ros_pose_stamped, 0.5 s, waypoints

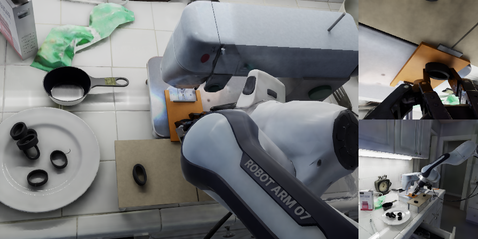R 738 -12 95, 46 26 -85, -49 87 0, 32. Camera 457 198 709, 41 -27 -87, -12 -96 25
pose: {position: {x: 0.7382, y: -0.0120, z: 0.0953}, orientation: {x: -0.244, y: 0.929, z: 0.072, w: 0.267}}
gripper: {position: 0.0320}

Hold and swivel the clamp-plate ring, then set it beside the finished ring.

pose: {position: {x: 0.7383, y: -0.0123, z: 0.1126}, orientation: {x: -0.244, y: 0.930, z: 0.071, w: 0.264}}
gripper: {position: 0.0004}
